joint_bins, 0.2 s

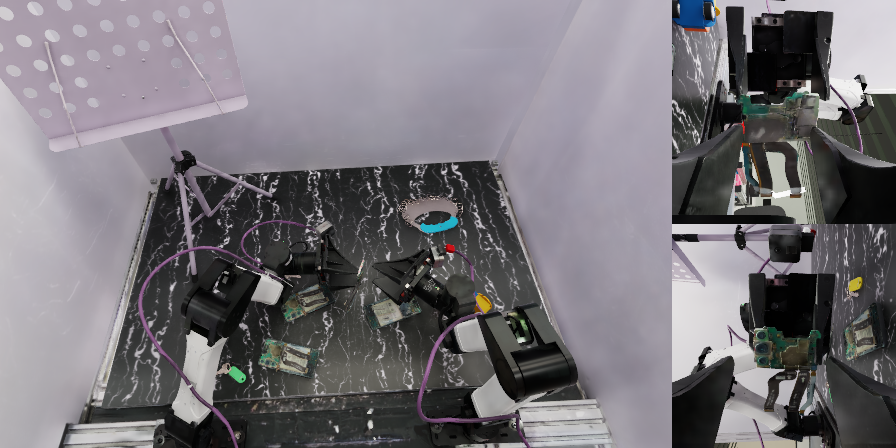R joints 10 93 18 73 -37 89, 316 -117 151, 69 72 -4, -2 -4 -100, 78. L joints -29 132 63 81 65 -104, 320 -57 139, -7 -99 8, 6 8 100, 60. Camera -93 -18 974, 56 0 -83, -4 -100 -3

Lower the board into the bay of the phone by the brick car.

128 128 128 129 128 128 212 128 129 128 131 128 126 152
